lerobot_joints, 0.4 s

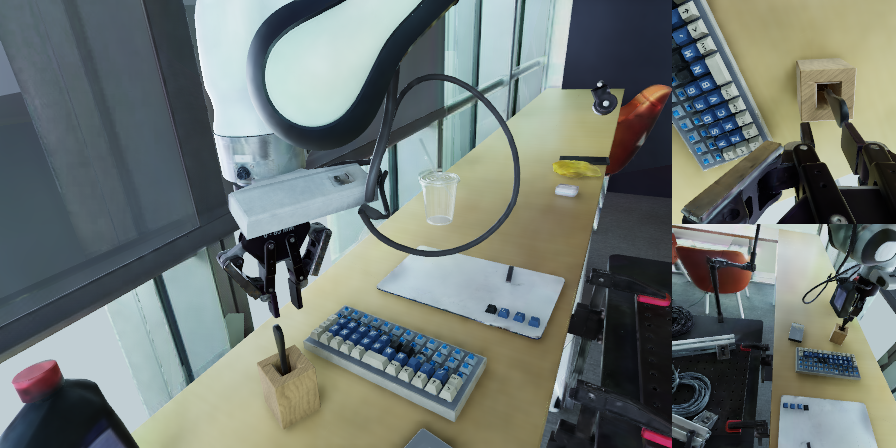R joints 17 43 6 -86 -6 131 49, 667 264 161, 2 0 -100, 41 91 1, 28. Camera 352 557 450, 56 -72 -41, -81 -57 -9
{"j1.pos": 17.3, "j2.pos": 43.4, "j3.pos": 5.6, "j4.pos": -86.3, "j5.pos": -5.9, "j6.pos": 130.8, "j7.pos": 49.1, "grip.pos": 31}

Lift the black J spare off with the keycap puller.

{"j1.pos": 18.2, "j2.pos": 45.9, "j3.pos": 6.2, "j4.pos": -81.9, "j5.pos": -5.8, "j6.pos": 127.7, "j7.pos": 48.3, "grip.pos": 31}
